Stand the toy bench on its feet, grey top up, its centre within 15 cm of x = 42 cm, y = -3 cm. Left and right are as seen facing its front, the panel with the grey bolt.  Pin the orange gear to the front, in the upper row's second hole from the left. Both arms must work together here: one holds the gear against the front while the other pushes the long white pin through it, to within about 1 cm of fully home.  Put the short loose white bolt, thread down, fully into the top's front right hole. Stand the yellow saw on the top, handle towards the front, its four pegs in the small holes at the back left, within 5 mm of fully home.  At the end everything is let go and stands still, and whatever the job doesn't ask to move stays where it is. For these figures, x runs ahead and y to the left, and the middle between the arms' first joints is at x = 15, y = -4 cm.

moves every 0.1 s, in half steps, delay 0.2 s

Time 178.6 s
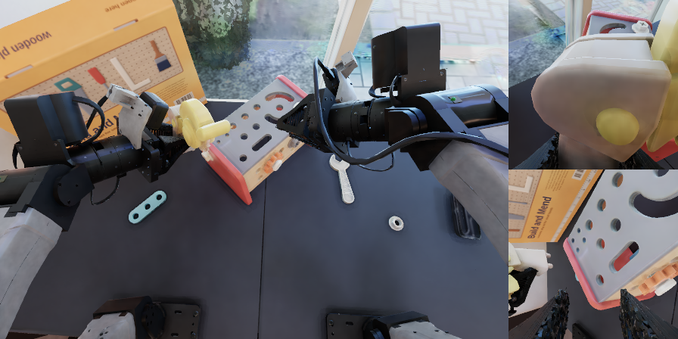C567 R509596311427561531564576500036 L466599312564549559572489431037

L540432542533504474490
L539436539532502475490
L536454530529502479490
L534466525528502480490
L524478517526502486490
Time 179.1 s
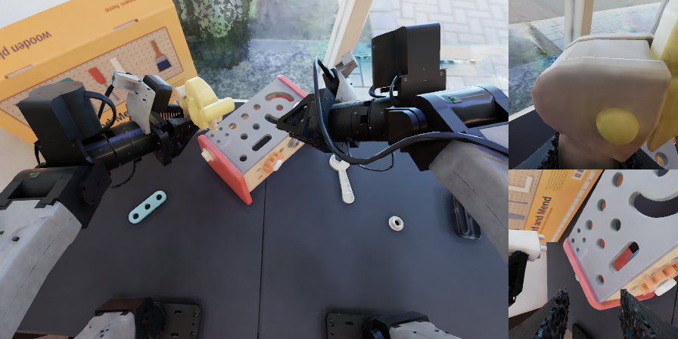C567 R509596311427561531564576500036 L472595319569534564570488430037

L517482511523502489490
L514476507524500492490
L513466505524502494490
L513468505521502495490
L511470504519502494490
